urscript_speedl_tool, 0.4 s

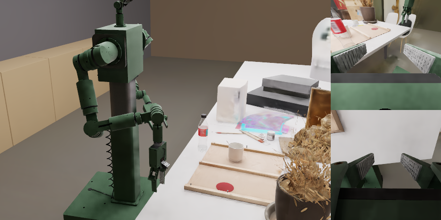R -33 877 1367, 0 100 0, -46 0 -89, 65. L -33 831 1950, 34 38 -86, -93 0 -36, 85. Base. Camera 959, 0 34 94, 100 0 0

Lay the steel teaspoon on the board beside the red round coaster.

speedl(in_tool([0.000, 0.000, 0.000, 0.00, 0.00, 0.00]), a=5) # right
rq_move(62) # right
speedl(in_tool([0.000, 0.000, 0.000, 0.00, 0.00, 0.00]), a=5) # left
rq_move(0) # left
set_base([0.050, 0.007, 0.029])
